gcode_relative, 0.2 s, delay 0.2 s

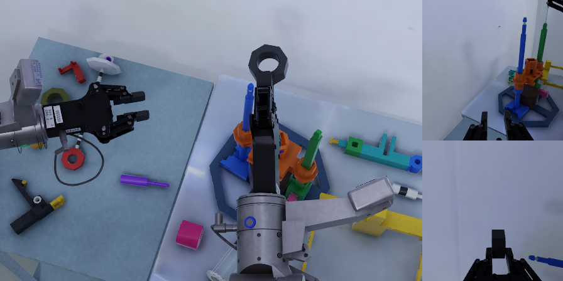R 493 20 323, 96 27 10, 14 -14 -98, 20. L 505 204 141, 50 -86 -9, -87 -50 0, 24. Camera 104 -29 1031, 39 12 -91, 29 -96 0

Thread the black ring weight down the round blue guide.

T1 G91 G1 X0.6 Y1.1 Z-14.5 A0.4 B0.6 C0.0 S0.0
T2 G91 G1 X0.0 Y0.0 Z0.0 A0.0 B0.0 C0.0 S24.9
